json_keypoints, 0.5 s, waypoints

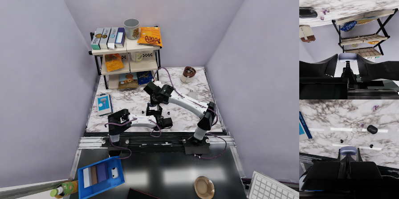R 244 14 207, 49 16 -86, 11 -99 -12, 0. L 240 22 164, 90 18 -39, -13 98 14, 63. Camera -166 47 964, 49 0 -87, -1 -100 0
{"right": {"points": [185.9, -4.5, 309.9, 243.3, 24.3, 208.0, 245.6, 4.6, 205.7]}, "left": {"points": [131.3, 0.9, 210.5, 234.2, 62.8, 169.6, 245.1, -18.4, 157.7]}}

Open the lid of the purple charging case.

{"right": {"points": [200.1, -2.6, 306.9, 258.9, 27.3, 206.1, 261.2, 7.6, 203.7]}, "left": {"points": [129.0, 0.1, 211.2, 235.3, 41.7, 168.6, 240.6, 0.5, 162.4]}}
